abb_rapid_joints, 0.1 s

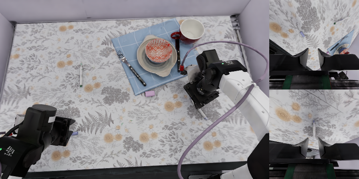R joints 7 107 78 -61 -1 -22, 304 -276 56, -1 1 -100, 49 -87 -1, 36. L joints -19 64 50 -57 -10 -94, 226 224 120, 38 7 -92, 91 -24 35, 37. Camera 146 1 746, 32 -2 -95, -4 -100 0
T_ROB_R: MoveAbsJ [6.8,107.1,77.7,-61.3,-1.2,-22.1], vmax, fine, tool0;
T_ROB_R: g_MoveTo 36.1;
T_ROB_L: MoveAbsJ [-18.8,63.8,50.3,-57.0,-10.5,-93.6], vmax, fine, tool0;
T_ROB_L: g_MoveTo 37.2;

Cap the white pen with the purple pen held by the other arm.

T_ROB_R: MoveAbsJ [6.4,106.6,77.9,-62.5,-0.6,-23.0], vmax, fine, tool0;
T_ROB_R: g_MoveTo 36.0;
T_ROB_L: MoveAbsJ [-11.6,68.9,50.2,-61.6,-4.4,-97.5], vmax, fine, tool0;
T_ROB_L: g_MoveTo 36.4;
